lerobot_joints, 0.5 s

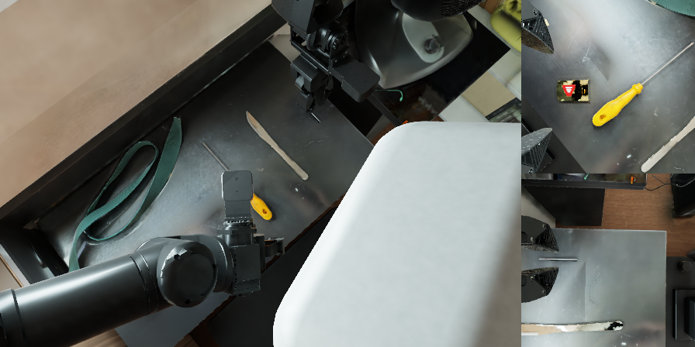R joints 66 -155 -17 -89 15 -35 19, 358 -269 54, -17 0 -99, 0 100 0, 18. L joints 89 151 50 -127 130 12 57, 235 40 59, 13 -12 -98, -64 -77 1, 92. Camera 166 58 877, 18 -16 -97, -66 -75 0
{"right_j1.pos": 66.5, "right_j2.pos": -155.3, "right_j3.pos": -16.8, "right_j4.pos": -89.1, "right_j5.pos": 15.2, "right_j6.pos": -35.2, "right_j7.pos": 18.7, "right_grip.pos": 20, "left_j1.pos": 89.0, "left_j2.pos": 151.3, "left_j3.pos": 49.9, "left_j4.pos": -127.4, "left_j5.pos": 130.3, "left_j6.pos": 11.8, "left_j7.pos": 56.6, "left_grip.pos": 100}

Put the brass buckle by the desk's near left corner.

{"right_j1.pos": 66.5, "right_j2.pos": -155.3, "right_j3.pos": -16.8, "right_j4.pos": -89.1, "right_j5.pos": 15.2, "right_j6.pos": -35.2, "right_j7.pos": 18.7, "right_grip.pos": 20, "left_j1.pos": 92.7, "left_j2.pos": 154.6, "left_j3.pos": 49.1, "left_j4.pos": -121.2, "left_j5.pos": 128.9, "left_j6.pos": 10.9, "left_j7.pos": 54.8, "left_grip.pos": 57}
